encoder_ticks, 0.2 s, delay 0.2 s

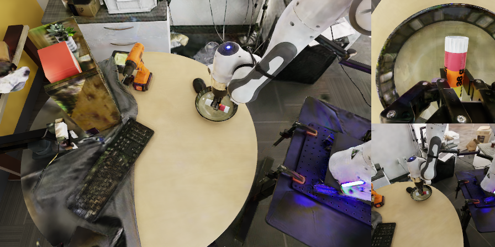R joints -25 44 12 -118 -23 158 5, 543 -99 47, -3 1 -100, 1 100 1, 28. Camera 431 450 915, 21 -41 -89, -89 -45 0
1762,2554,2183,702,1782,3849,2102,28

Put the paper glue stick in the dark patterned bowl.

1776,2581,2164,716,1768,3884,2112,5
